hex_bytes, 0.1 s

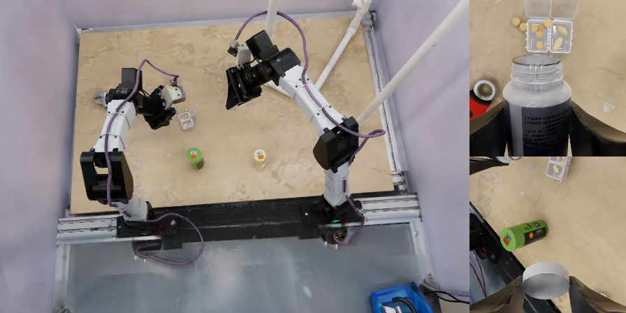R -11 1004 453, -69 72 -4, 61 62 49, 38. L -239 1113 455, 51 83 23, 41 0 -91, 50. Camera 1215, -1 96 27, 100 1 0

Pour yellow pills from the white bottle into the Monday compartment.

800800800800800800FFF8868498558118C484FE6C
